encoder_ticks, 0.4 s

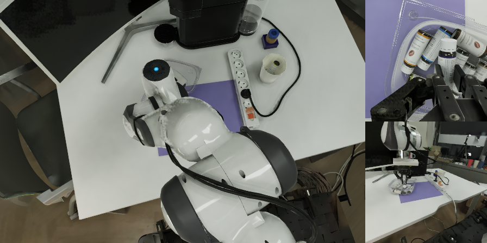R joints 20 29 -5 -123 7 151 20, 540 136 76, -2 -1 -100, 21 98 -2, 22. Camera 182 156 1163, 28 -6 -96, -22 -97 0
2274,2379,1993,647,2130,3763,2281,22

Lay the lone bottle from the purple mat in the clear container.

2269,2422,1999,674,2137,3795,2275,0
